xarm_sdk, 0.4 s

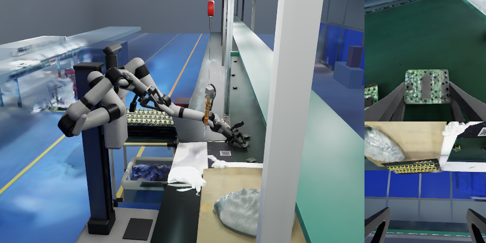R 280 -252 353, 78 -1 -62, 1 100 -1, 89. L 694 69 28, 77 -35 -53, -41 -91 0, 47. Camera 540 -1687 804, -10 93 -34, 99 11 0
right.set_servo_cartesian([280.0, -251.5, 352.5, -179.0, 51.6, -179.7])
right.set_gripper_position(841)
left.set_servo_cartesian([693.8, 68.5, 27.5, 179.7, -57.8, -24.2])
left.set_gripper_position(441)

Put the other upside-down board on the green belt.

right.set_gripper_position(840)
left.set_servo_cartesian([695.4, 64.6, 18.8, 180.1, -58.2, -25.2])
left.set_gripper_position(404)
